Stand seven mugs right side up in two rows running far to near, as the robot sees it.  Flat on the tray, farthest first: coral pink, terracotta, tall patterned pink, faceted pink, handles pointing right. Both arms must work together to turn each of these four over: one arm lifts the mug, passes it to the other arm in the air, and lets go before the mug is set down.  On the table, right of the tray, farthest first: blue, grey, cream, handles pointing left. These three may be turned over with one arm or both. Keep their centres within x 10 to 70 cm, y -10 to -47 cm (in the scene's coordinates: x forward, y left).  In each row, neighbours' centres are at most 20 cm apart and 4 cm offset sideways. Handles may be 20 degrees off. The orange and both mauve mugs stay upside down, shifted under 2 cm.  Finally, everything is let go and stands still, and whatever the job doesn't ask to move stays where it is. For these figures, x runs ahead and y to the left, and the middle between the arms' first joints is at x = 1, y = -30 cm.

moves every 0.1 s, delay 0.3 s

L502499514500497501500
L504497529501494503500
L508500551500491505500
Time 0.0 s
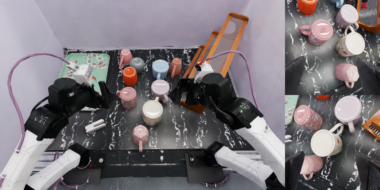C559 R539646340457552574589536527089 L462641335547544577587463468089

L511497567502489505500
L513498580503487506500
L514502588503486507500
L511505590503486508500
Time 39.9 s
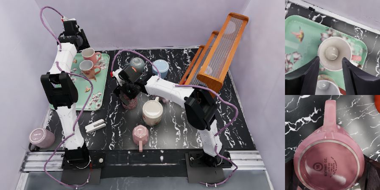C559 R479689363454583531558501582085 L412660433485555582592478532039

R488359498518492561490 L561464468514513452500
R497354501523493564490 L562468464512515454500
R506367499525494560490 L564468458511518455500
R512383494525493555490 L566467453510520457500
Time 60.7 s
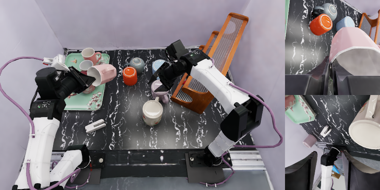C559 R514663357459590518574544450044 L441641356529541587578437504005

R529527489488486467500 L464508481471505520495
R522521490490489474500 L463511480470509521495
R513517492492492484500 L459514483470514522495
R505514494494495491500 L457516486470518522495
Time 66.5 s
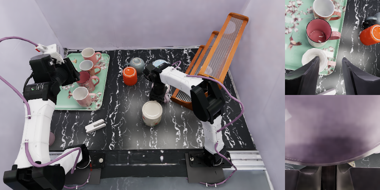C559 R519700352505600499592495462012 L425643363501542591594468513039

R435387463488512551490 L554455475534524461500
R432389472485512559490 L551458470530526461500
R441396485480511560490 L544459464526528461500
R449398496479509561490 L540459459523529461500
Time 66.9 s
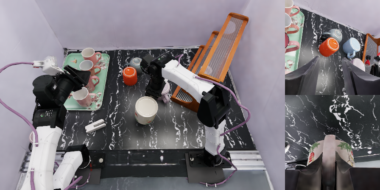C559 R506674345481598499588517455012 L440635357524505597576437485039

R463405505475508557490 L534459453521530461500
R472410506473506554490 L530459448518531462500
R479424498471501546490 L522460444516531463500
R484434491471497540490 L516460441515531465500
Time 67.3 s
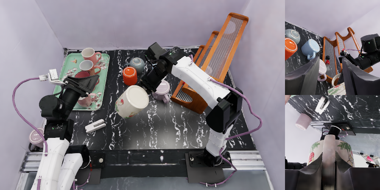C559 R492654345438578491565545439012 L453631349542476587541419458039

R489445487477494531490 L510465444512529469500
R494454486482493524490 L507471447510527473500
R499465488491494516490 L504479458508521480500
R502477491497496510490 L503488469505515486500
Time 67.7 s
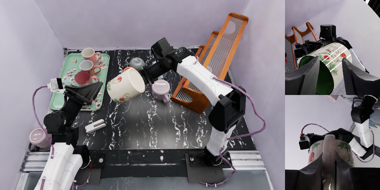C559 R486645347418555482547544424012 L459625337550453573503417445039

R504482492500496508490 L501497486502507494500
R504482492500496508490 L500504499500501499500
R504481492500496508490 L499505504
R504481492500496508490 L499506505
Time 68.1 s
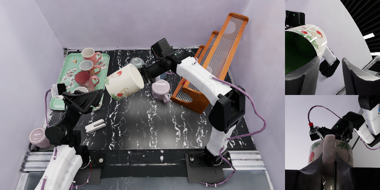C559 R485641347415547477544541420012 L461619325554439558475423441039

R504481492500496508490 L499505505
R504481492500496508490 L499505504
R503482492500496508490 L499504504
R503482492500496508490 L499504504
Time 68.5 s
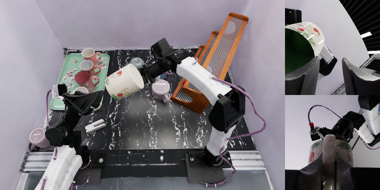C559 R485641347415547477544541420012 L461620325554439557475423442039

R502483492501497507490 L499503504
R501485493501497506490 L499502503
R500491496500498503490
R499498499
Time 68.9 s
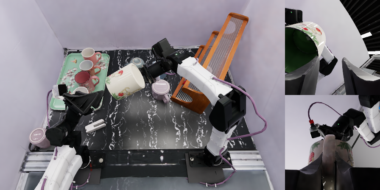C559 R485640346414544476544542420012 L461620325554439558475422442039

R499503502
R499504502
R499504503
R499504502
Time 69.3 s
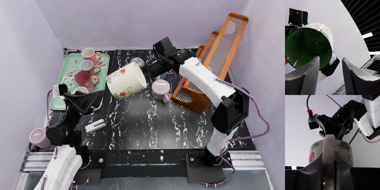C559 R486636344412540474543545422012 L461621326554440558476422442039

R499504502
R499503502
R499503502
R499503502
R499503503
R499503503
R499503502
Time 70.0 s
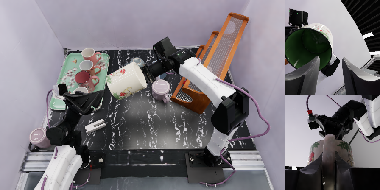C559 R486636344412540474544544422012 L461621326554440558476422442039

R499502501
hold
hold
L504504508496497502500
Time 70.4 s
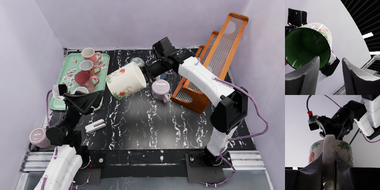C559 R486637344412540473544543421012 L461621326554440558476422442039

L508508516492494505500
L512508521490491509500
L515505523489490513500
L519490520494489512500
L522481516499490510500
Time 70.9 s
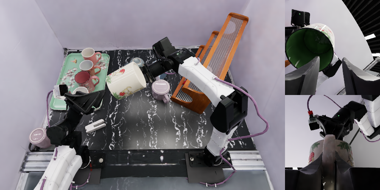C559 R486637345413541474544543421012 L463623328554444562480419444039

L524477510502494504500
L523476509504496499500
L519481507503498498500
L516479502504500497500
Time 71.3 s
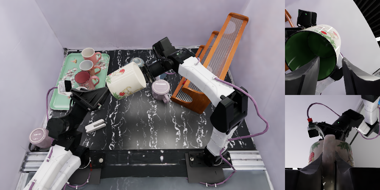C559 R486637345413541474544543421012 L469619330556449566488417445039

L510478496505502498500
L509481493504504498500
L506482493504504498500
L505483493504503498500
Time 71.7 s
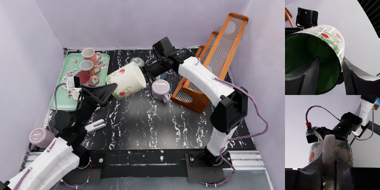C559 R486637345413541474544543421012 L476618333556451567489416447039

L503483493504502498460
L501483493504502498460
L502488495503502500475
R503499503503500502490 L503501502498501502492
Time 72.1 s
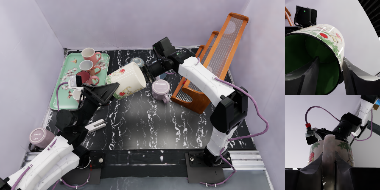C559 R486637345413542475543543421012 L477616332556449565487417446025

R504504507504502500490 L501496500499501500493
R503508508504502498490 L499489497501501498493
R504512509504503497532 L496483494504501497493
R504516510504503496532 L494477491506501495493
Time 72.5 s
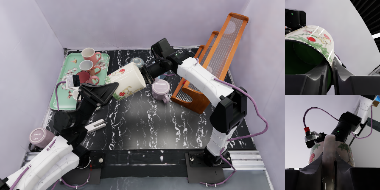C559 R485637343413541472545540420012 L477613330556445562485420442008

R504515510504503496529 L494478492505501495494
R502514502501501495500 L494478492506500495495
R512510495497498495500 L495479492506500496495
R523506492495496494500 L495480493505500496495
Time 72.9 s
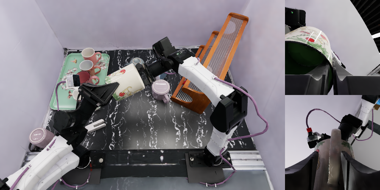C559 R486637346412542476542544421043 L477614331557446562485419444005

R537500494499495495500 L491488486504505498495
R545495495504493496500 L487495479502510499495
R545502502520490496500 L480511481493512501495
R541511507535487495500 L479526484484513503495
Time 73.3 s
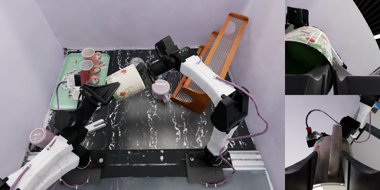C559 R491636348413544477544546423043 L477614331557447563485418445005

R529526515545485491491 L486535497469511503495
R519538523551486487491 L494537508457509502495
R511544529551487484486 L508528509457506505495
R508546534551489483492 L515511506462503508495
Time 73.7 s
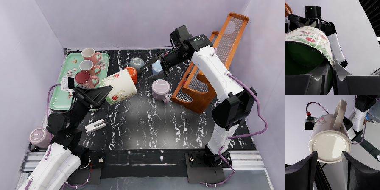C559 R502631352413546484545566440043 L469620331559456568488412453005

R505544540551489483487 L520499497471502514495
R503543543551489482492 L521495491478502518495
R501544545550489481488 L519499485482502525495
R498544547550489480493 L517504482484503530495
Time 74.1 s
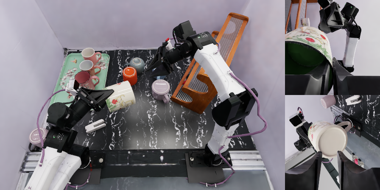C559 R506638362418557504556582490026 L472633333565499576497400501005

R494543550550488479489 L516507480488506536495
R492542553550488479494 L514509480491507539495
R490543557549488478493 L513513482494509541495
R488548560548488476500 L513515485497510542495
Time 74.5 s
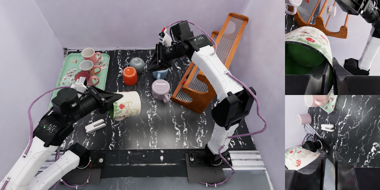C559 R506647374424560523565569534012 L479637328565536567528407523005

R486553562546487475494 L514518489500510542495
R486556562545487474500 L516519493503511541495
R487557559543487473500 L519524496505511540495
R487557556542487472500 L521529498506510540495
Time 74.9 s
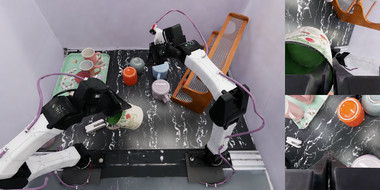C559 R503652387428557539566539565001 L485644322551567554566429526005

R489555548536488474500 L524535499508510539495
R491554541531489475500 L526539500509510537495
R496549529521493479500 L528544501509508530495
R498544520514495483500 L528546501509507523495
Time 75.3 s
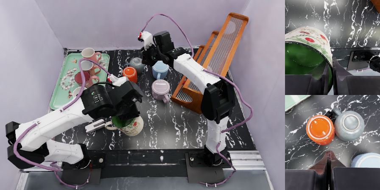C559 R497667405432553551556492582000 L495658318521586546595471512005

R500536507505499489500 L522539502507504511495
R499530497498502493500 L518531503505502501495
R500525494496503495500 L506517503504500497495
R500525494496503495500 L495509501502499500495
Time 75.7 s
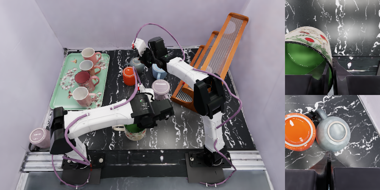C559 R496676413435553555546470584000 L504676316499588547600500502005

R500525494496503495500 L494499501
R500524494496503495500 L495494502
R500524494496503495500 L496493502
R501524494496503495500 L496493502
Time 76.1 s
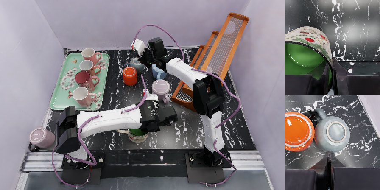C559 R496676413435552555546470584000 L506682316500588547600500501005

R501524494496503495500 L496493501
R502521496496502496500 L496494501
R503514498497502498500 L496494501
R503505500 L495494501
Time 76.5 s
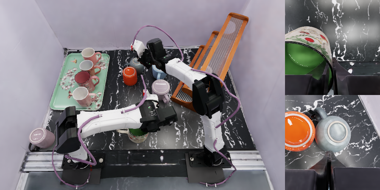C559 R495679412436554555546470584000 L506682316500588547600499501005

R502499499 L496494502
R501496500 L496495501
R501496500 L497496501
R501496500 L498499500
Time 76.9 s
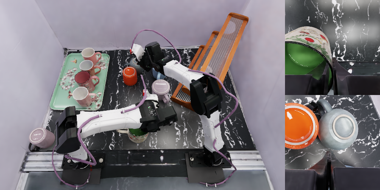C559 R496683412439557554547470583000 L506682316500588548600499502005

R500497499
R499496499
R499496499
R499496499
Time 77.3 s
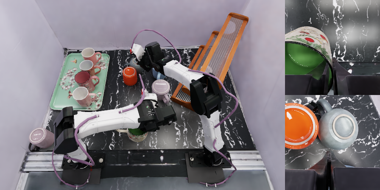C559 R496683411439557554547471583000 L505680317500587549600499502005

R499496499
R499496500
R499496500
R495502502503500502500 L507509501500501496495
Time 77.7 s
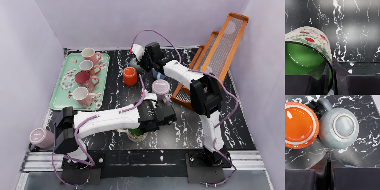C559 R496683411439558554547471583000 L505680317500587549600499502005

R490508504505500503500 L514517502499502491495
R491523505506500503500 L514527503498502489495
R491536505506500503500 L515528505497502487495
R494540504504500502500 L513523504497502489495
R497540505501500500500 L509518503498501493495
R499532505 L507510501498501496495
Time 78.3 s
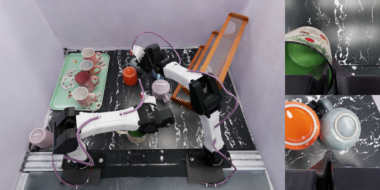C559 R495687411438556555547470583000 L504689317502587549600497502005

R500523504500500499500 L503507498497502498495
R500517505500500499500 L502504498497502499495
R500514508499500499500 L502504498497502499495
R499514513 L503504498497502499535
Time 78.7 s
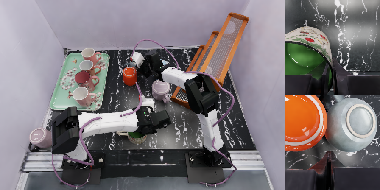C559 R495696411438557554547471584000 L504693318503587549600495503005

R498510518499499499500 L503503498497502499535
R498506522 L503503498497501499530
R500504523 L503503498497501499500
R503505523 L495491495496501502500
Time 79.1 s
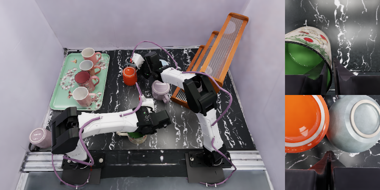C559 R494699412438558553546472584000 L504693318503587549600495502037

R504506523 L488478493495501506500
R503506523 L485457492492503507500
R503505522 L486438493489505505500
R502505522 L487429510483511498500
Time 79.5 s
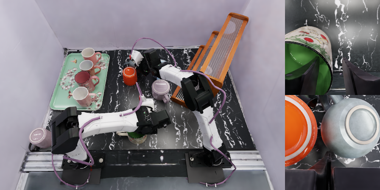C559 R493699416438558552546473584000 L503693317502588548600497502039

R502505521 L486428523477516493500
R503504521 L487440547479524487500
R503504520 L493451559484531482500
R503504519 L497473566492537482494
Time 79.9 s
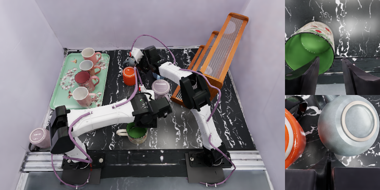C559 R493699421438559552547474584000 L501675320505592540600496498039

R503504519 L503488571498540483494
R502505518 L504500576506540483493
R502504517502499498500 L505502582512540481500
R502503514503499499500 L503505585518539480495
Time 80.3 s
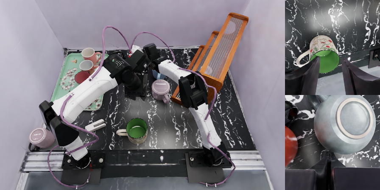C559 R493699426438559553547474584000 L493658346528592527595477481034

R502502512504499499500 L501506590523538480500
R503502509504499499500 L498511590526536480500
R503502509504499499500 L495514589528536481500
R502501508504499499500 L490517587531534482500
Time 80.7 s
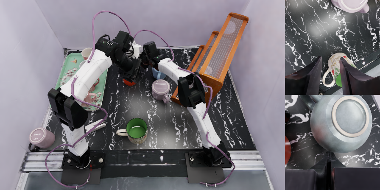C559 R492699429438559553548474584000 L488661372547585524582468452029

R502499508504499500500 L486517585534533482500
R502498505505499500500 L480518579535531483500
R502497502505499500500 L476517576537529483500
R502496498505499500500 L473516566535525484500
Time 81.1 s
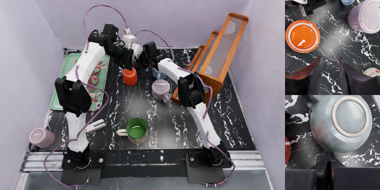C559 R492699429438559553548474584000 L479669398563573527563473427029

R502489496505499500500 L471515557532521486500
R500478498507499501500 L477510543525516488500
R498468501509499502500 L483505533519512490500
R498466503509499502500 L494502519510507492500
